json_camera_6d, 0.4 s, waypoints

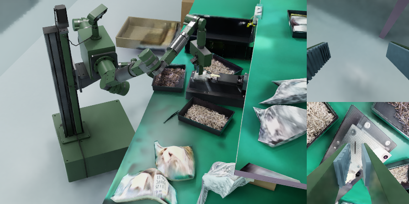R 245 -162 2020, 4 77 64, -39 -58 72, 16. L 49 -213 3111, 70 36 62, 34 59 -73, 86. Base. Head -45 30. Camera 1296, 0 -78 -63
{"right": {"position": [0.245, -0.162, 2.020], "rotation": [-0.922, 0.272, -0.275, -0.385, -0.581, 0.717], "gripper": 0.016}, "left": {"position": [0.049, -0.213, 3.111], "rotation": [0.627, -0.722, -0.294, 0.339, 0.592, -0.731], "gripper": 0.086}, "base": [0.000, 0.000, 0.000], "head": [-0.786, 0.523]}

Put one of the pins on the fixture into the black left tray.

{"right": {"position": [0.255, -0.179, 2.041], "rotation": [-0.814, 0.392, -0.428, -0.580, -0.515, 0.632], "gripper": 0.016}, "left": {"position": [0.049, -0.213, 3.111], "rotation": [0.626, -0.722, -0.294, 0.339, 0.592, -0.731], "gripper": 0.086}, "base": [0.000, 0.000, 0.000], "head": [-0.784, 0.523]}
